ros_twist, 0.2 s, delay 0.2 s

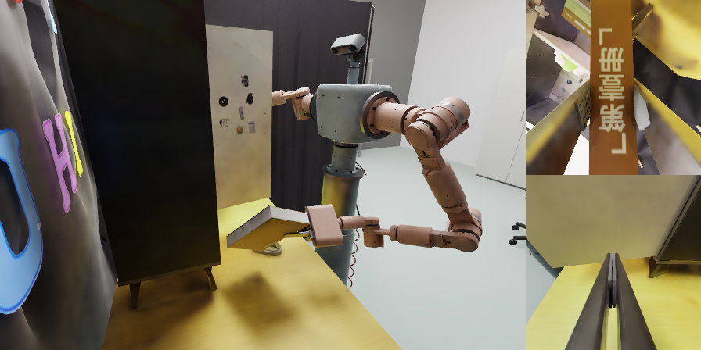R 431 -366 246, 0 94 -34, 100 0 0, 0. L 362 197 229, 98 -18 0, 14 79 -60, 37. Camera 718 923 724, -32 -88 -34, -94 34 0

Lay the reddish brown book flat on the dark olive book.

right_twist: {linear: {x: 0.000, y: 0.000, z: 0.000}, angular: {x: 0.00, y: 0.00, z: 0.00}}
right_gripper: {position: 0.000}
left_twist: {linear: {x: 0.146, y: -0.230, z: 0.016}, angular: {x: -1.10, y: 0.39, z: -0.40}}
left_gripper: {position: 0.000}
